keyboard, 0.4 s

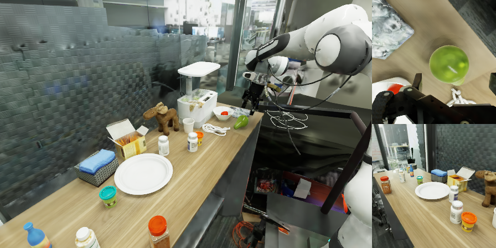R 331 441 913, -23 97 -5, 20 0 -98, 82. Camera 530, 0 49 87, 100 0 0

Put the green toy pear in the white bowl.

> a5 f24 s3
